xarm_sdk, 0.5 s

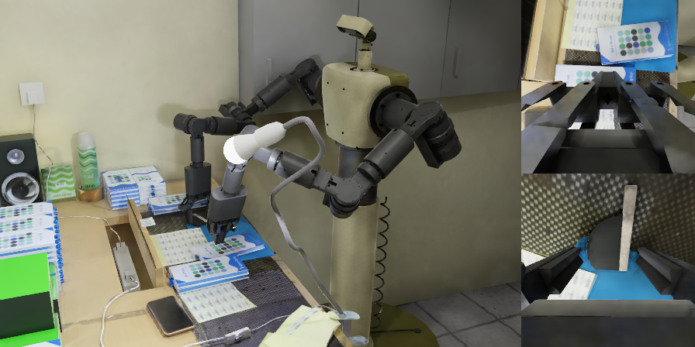R 518 -183 11, 1 1 -100, -94 -33 -1, 73. L 552 189 120, 4 -47 -88, -100 -8 0, 0. Camera 944 1615 855, -32 -88 -34, -94 34 0
right.set_servo_cartesian([517.6, -183.4, 11.3, -179.3, 0.1, -70.5])
right.set_gripper_position(795)
left.set_servo_cartesian([552.0, 188.9, 119.8, 179.9, -28.1, -85.1])
left.set_gripper_position(0)

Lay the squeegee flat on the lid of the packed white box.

right.set_servo_cartesian([518.7, -182.7, 2.0, -179.4, -0.4, -70.5])
right.set_gripper_position(809)
left.set_servo_cartesian([551.9, 188.8, 119.7, 179.9, -28.0, -85.1])
